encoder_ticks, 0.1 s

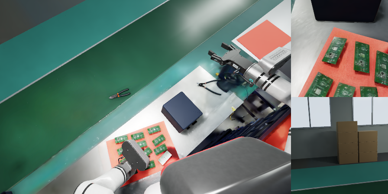R joints -10 122 -55 -105 -102 -60 119, 421 -332 239, 94 23 -25, 24 -97 -2, 64. L joints 18 -112 129 120 151 69 -142, 167 61 20, 19 -47 -86, -93 -36 -1, 33. Camera 134 66 734, 36 -13 -92, -33 -94 0
1931,3436,1425,853,886,1370,3403,64,2248,777,3516,3410,3764,2836,435,33

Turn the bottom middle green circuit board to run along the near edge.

1931,3436,1425,853,886,1370,3403,64,2248,780,3520,3412,3761,2834,434,33
